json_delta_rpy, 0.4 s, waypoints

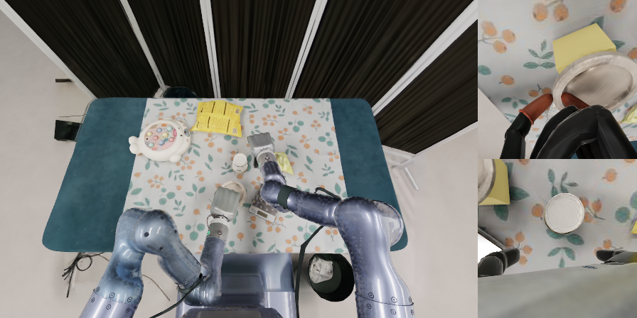R 541 -70 121, -4 25 -97, 98 19 1, 84, tips -14 72 140, -22 145 144, -27 74 91, -40 77 73, -56 76 66. L 350 15 93, 2 -36 -93, 98 -17 9, 9, tips 21 90 122, 46 102 148, 35 73 86, 44 77 67, 58 79 57. Camera 218 -13 847, 39 0 -92, 1 -100 0

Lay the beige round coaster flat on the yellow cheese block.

{"right": {"position": {"x": 1.7, "y": 6.8, "z": -0.9}, "rotation": {"roll": 0.0, "pitch": 0.2, "yaw": 0.2}, "grip": 0.86, "thumb": {"thumb_x": 0.0, "thumb_y": -0.7, "thumb_z": 0.4}, "index": {"index_x": 0.1, "index_y": 0.5, "index_z": -0.1}}, "left": {"position": {"x": 0.0, "y": -0.1, "z": 0.0}, "rotation": {"roll": -0.1, "pitch": -0.1, "yaw": 0.0}, "grip": 0.00, "thumb": {"thumb_x": 0.1, "thumb_y": -0.2, "thumb_z": 0.4}, "index": {"index_x": 0.0, "index_y": 0.2, "index_z": 0.1}}}
